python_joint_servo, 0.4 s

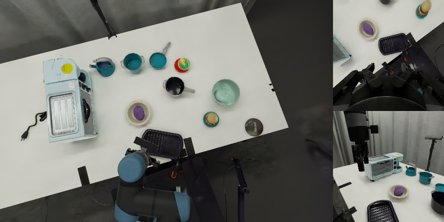R joints -207 -117 115 -90 -91 16, 332 -22 310, 2 -3 -100, -68 -74 1, 85. Camera 368 -140 1138, 15 -5 -99, -34 -94 0
arm.servo_j([-3.610, -2.043, 2.016, -1.574, -1.586, 0.275])
arm.gripper.move(0.085)

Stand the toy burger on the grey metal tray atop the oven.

arm.servo_j([-3.876, -1.965, 2.190, -1.973, -1.631, 0.171])
